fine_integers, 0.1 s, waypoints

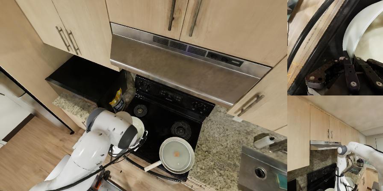R 441 18 86, 16 3 -99, 80 58 15, 7. Camera 189 -227 1279, 50 27 -82, 47 -88 0
44093,1843,8602,13686,26751,1473,721

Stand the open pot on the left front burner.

43991,1711,8762,13556,26812,1425,4006
